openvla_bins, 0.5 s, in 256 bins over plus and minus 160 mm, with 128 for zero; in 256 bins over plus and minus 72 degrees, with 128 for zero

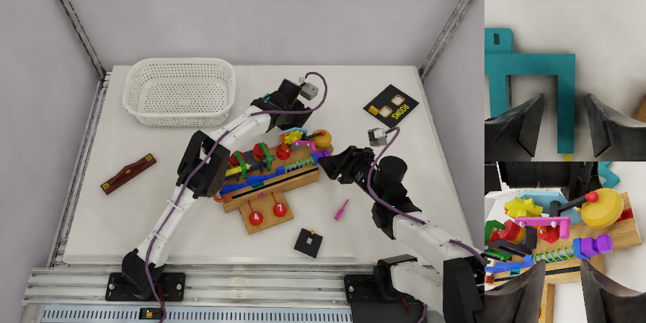R 228 -6 950, -49 -62 61, 77 2 64, 41. L 164 -118 1155, 49 -7 87, 72 60 -36, 49. Camera 958, -1 -50 -86

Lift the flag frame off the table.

128 128 128 128 128 128 117 127 129 130 128 128 128 12
